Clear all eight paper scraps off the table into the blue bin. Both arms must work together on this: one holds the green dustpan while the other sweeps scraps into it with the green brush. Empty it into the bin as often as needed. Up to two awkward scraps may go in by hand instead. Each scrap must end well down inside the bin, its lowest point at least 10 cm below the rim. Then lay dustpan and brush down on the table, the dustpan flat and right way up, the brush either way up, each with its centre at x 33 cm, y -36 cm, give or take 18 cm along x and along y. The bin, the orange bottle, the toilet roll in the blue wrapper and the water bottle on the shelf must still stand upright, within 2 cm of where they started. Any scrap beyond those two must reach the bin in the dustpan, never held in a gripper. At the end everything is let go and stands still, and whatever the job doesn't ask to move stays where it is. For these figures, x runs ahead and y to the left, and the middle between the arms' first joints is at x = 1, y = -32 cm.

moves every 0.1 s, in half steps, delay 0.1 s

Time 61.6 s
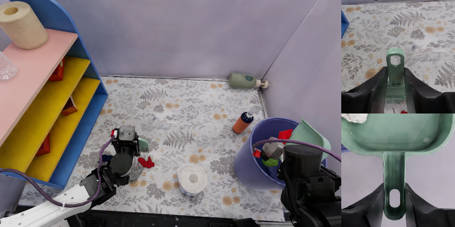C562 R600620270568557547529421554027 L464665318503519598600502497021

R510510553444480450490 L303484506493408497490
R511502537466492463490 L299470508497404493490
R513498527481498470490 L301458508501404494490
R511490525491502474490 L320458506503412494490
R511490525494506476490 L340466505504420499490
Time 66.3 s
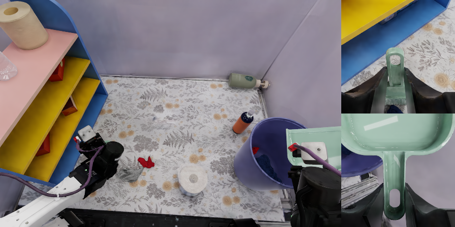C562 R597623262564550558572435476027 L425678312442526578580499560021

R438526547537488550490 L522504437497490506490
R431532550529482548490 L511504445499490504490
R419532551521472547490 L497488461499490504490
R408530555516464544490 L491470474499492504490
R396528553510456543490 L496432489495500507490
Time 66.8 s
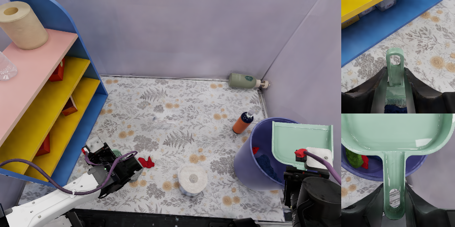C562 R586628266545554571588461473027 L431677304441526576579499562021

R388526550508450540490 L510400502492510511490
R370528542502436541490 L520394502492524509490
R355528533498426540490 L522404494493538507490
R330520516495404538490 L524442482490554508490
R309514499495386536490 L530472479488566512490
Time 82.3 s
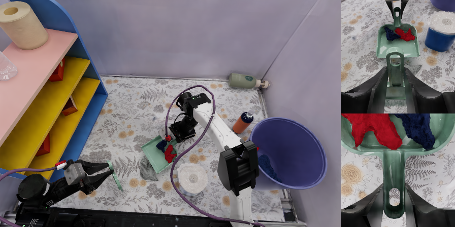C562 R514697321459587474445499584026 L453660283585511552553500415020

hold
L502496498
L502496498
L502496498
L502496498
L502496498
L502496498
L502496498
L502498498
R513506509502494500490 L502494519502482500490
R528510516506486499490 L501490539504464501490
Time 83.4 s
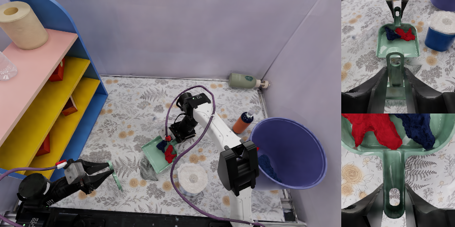C562 R514697321459587474445500584026 L453660284585511552553499415020

R537520519509486496490 L532486527502468498490
R541532520510488490490 L557482511503474496490
R526540503507490485490 L562490498501484496490
R508540491507490485490 L553498500498486498490
R499532494506492489490 L521496518501480494490
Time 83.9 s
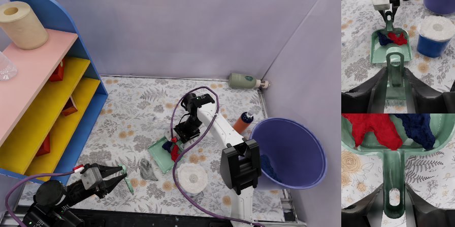C562 R520701322464590475442500581026 L466660280585512550551500414020

R492520498507492493490 L501488527505478493490
R491506506509496496490 L495490527510480490490
R492506509509498498490 L496494522513486486490
R495506505506498499490 L501536515505490493490
R493504503 L500572508500492498490
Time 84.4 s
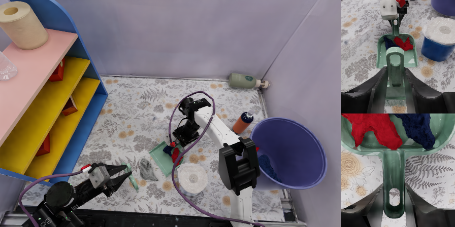C562 R520706321468591475440501580027 L468664283582512556557501418020

R493506503 L506568511500494498490
R493508503 L509554514503494494490
R493504503 L534510535508494491490
R493502503 L552488549508494491490
R493500503 L569484562505494495490
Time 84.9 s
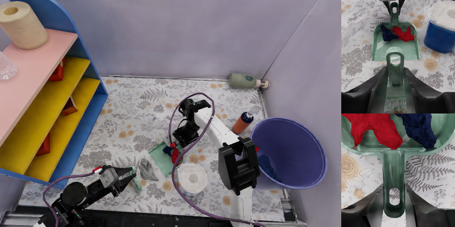C562 R520708321468591475440500580027 L471678284582515556557499418020

R493500503 L578474570505492493490
R493500503 L584460573510492490490
R493500503 L587444576515492485490
R495500503 L582426571521492476490
R496498501 L575422566524492470490
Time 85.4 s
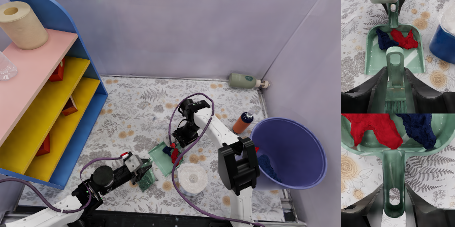C562 R520708321468592476439500580027 L485685295581523555556499417020

L556424550527492467490
R502498502 L542426537528492463490
L526420525522494470490
L515416517517494477490
L496400499503494493490
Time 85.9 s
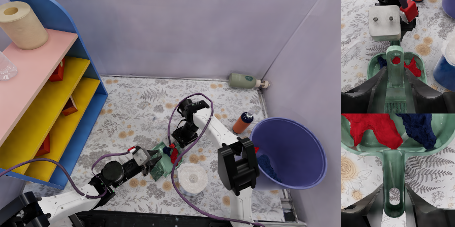C562 R519708322468592476439500579027 L493681302582509557557500418020

R502496502 L482382488495496503490
R500486500497500506490 L461380472489496512490
R498474500492500511490 L444402461484496517490
R481458492480506529490 L423468444473496533490
R460442484470512547490 L411520436463496546490
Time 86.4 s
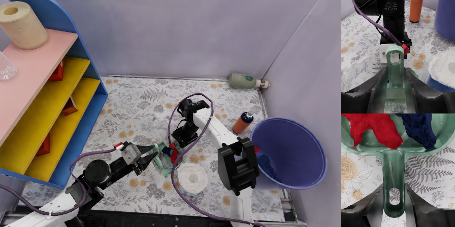C562 R519707321468592476439500579027 L489658298582506557557500418020

R453448489466520561490 L406528437465496546490
R453462491461526564490 L406512439472496539490
R462488486463524554490 L426506451480498529490
R468510486465520544490 L444508463488498522490
R473518482470514531490 L466508477491500515490
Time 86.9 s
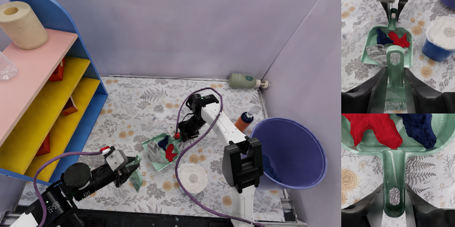C562 R515699322444577472449494586027 L474659287577530556559498419020

R479520484475510524490 L480500488496500509490
R482518488479506516490 L489486496
R485512491483506515490 L494474499
R487512491483506513490 L496470501506500499490
R487510493483506513490 L498468502509500498490
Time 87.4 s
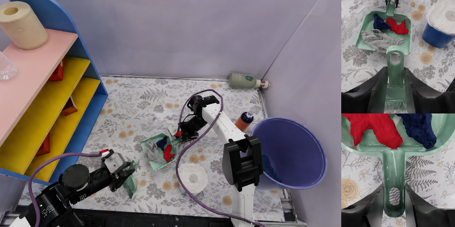C562 R514700321438572469451495587027 L471663285575538554559498419020

R489510494486506511490 L497470504509498498490
R493504495488504508490 L498482502
R494494497495504505490 L498492502
R496488497 L498498502
R498490500 L497498504
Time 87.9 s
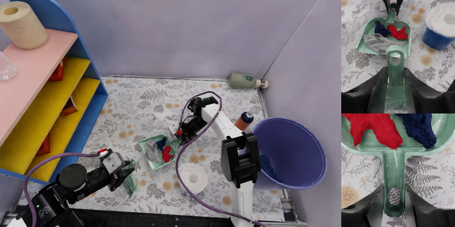C562 R512703320434567466453499588027 L471660285576536554559499419020

R500492500
R502492500
R502492502
R502494502
R502494502
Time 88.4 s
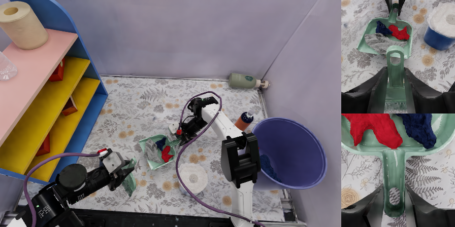C562 R512703320433566465454500589027 L470660285575537555560500420020

R500494502
R500494502
R502488502504508501490
R502482502504516501490
R508472491504524503490
R512464482504530503490
R515460474503534505490
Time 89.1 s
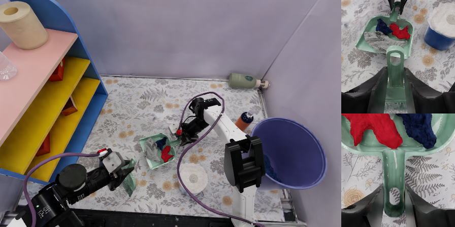C562 R513700318432567470460500592027 L470660286575536556560500420020

R513456474503536505490
R513456476501538506490
R513458476499542506490
R518458469495550503490
R524456462491560502490
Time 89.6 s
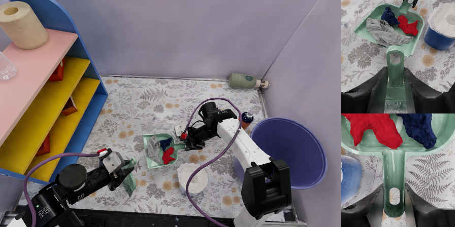C562 R518689309427567486481500598027 L470660286575536556560500420020

R536438440490576500490
R552424422489588496490
R568412411491604492490 L500502498
R577404409494614491490 L500504498498502500490
R585404417498620491490 L499502496497502504490
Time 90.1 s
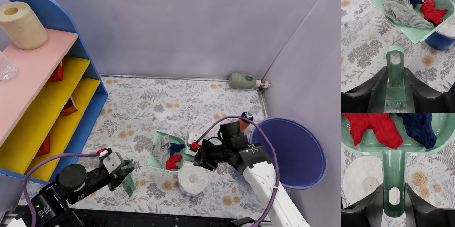C562 R526671290427566518526503596027 L470660285575536556560500420020

R593406422498624491490 L497502493497504506490
R588410438499612494490 L499504494495510517490
R584396457509604496490 L501508496493516527490
R600408499514600491490 L509530506485526548490
R619424527519600485490 L513562515475532566490
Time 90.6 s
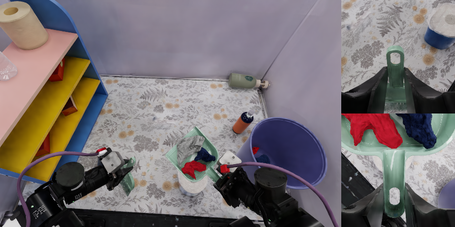C562 R539649269449564558574498567027 L471656286575539554557504418020

R641446550518606479490 L520596524465540585490
R652454554519606473490 L519614528459546596490
R652452544520600469490 L521620527459550598490
R650448535519594465490 L518620522459552598490
R642446524516584462490 L528620524464550589490
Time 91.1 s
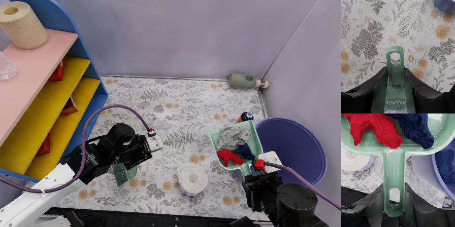C562 R561641269493563578597487519027 L480671297553580527534509407020

R635446516512578458490 L537626528469548584490
R627444506505570454490 L528636522475538566490
R622440499500562449490 L516638513481530555490
R615438494495554444490 L487628493484520540490
R612438489487548440490 L478612486486512530490
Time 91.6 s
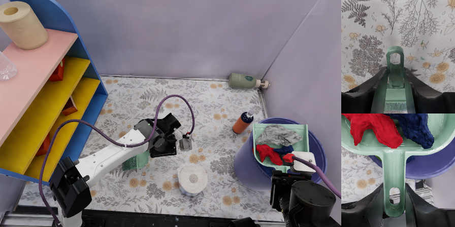C562 R582634266535560572593469480027 L492696307521598505508504400020

R600438489478538437490 L472594478490508520490
R594436490472530435490 L467594471488506518490
R587438493460522431490 L466586467488504518490
R582438496453516430490 L473576472489504516490
R575434502441506427490 L476556475491502513490
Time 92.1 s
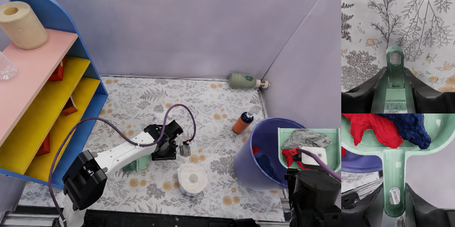C562 R595629261561556556577441476027 L491710307514599502505502400020

R568432509433498426490 L476540475491502513490
R559432520420486421490 L475530471489502512490
R553432531410478419490 L473526470489502514490
R539434548400468419490 L472526468489502514527
R527438569394458418490 L472526468489502514527
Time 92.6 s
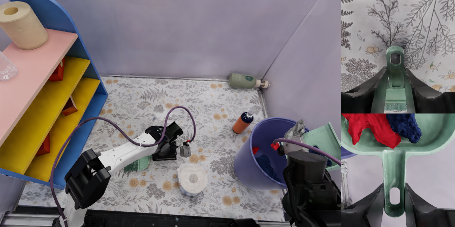C562 R602623262575554539552416516027 L491713307515599503505503400021

R513448582396456425490 L470506468487502514525
R506458585404456428490 L471480472489502514500
R505468568426468441490 L480436486495494505500
R506478552444478450490 L492398498501488496500
R507482538469490461490 L481384504509468485500
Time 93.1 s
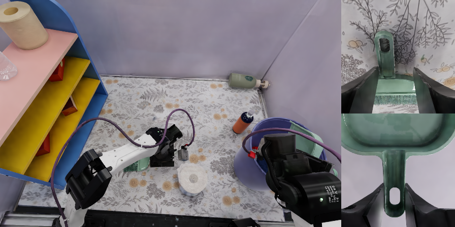C562 R602621273579552534514432572026 L488713303508600498504497400046

R509480528484498468490 L461380503515448476500
R508480524497504473490 L403384483518422471500
R508478520506508479490 L357398472516402471500
R508484514521516486490 L329406469519388467500
R507488505538522495490 L332406471522384461500
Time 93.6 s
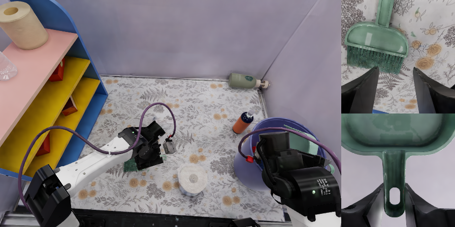C562 R602622275579551533507439579027 L472696298517598508537501407046

R508494489566538509490 L353414480526394462500
R511498476588548521490 L372422485525404464500
R511502465603558534490 L411442495519428473500
R507506463614560543490 L437462498512448482500
R498510477611556546490 L469482500504468491500
